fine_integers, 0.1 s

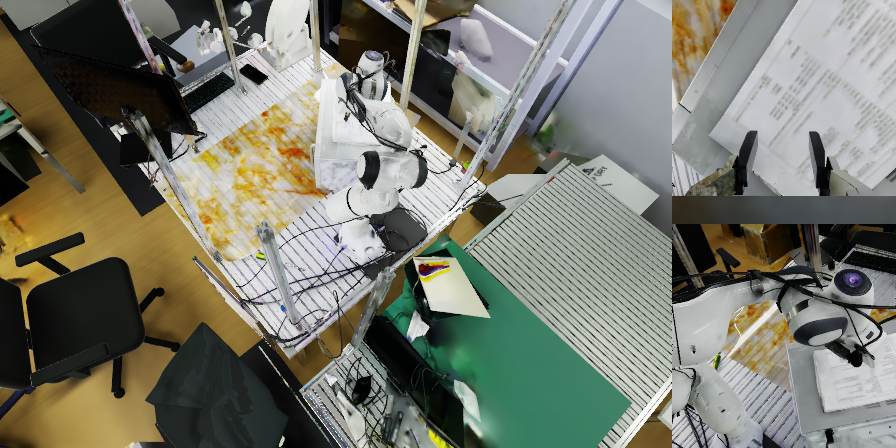R 315 -241 346, 13 18 -98, -8 -98 -19, 44. Camera -579 590 1745, 35 -29 -89, -64 -77 0
31477,-24135,34578,-29493,1395,-1810,4414

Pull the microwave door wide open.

32733,-21097,34465,-29707,-978,-1872,4480
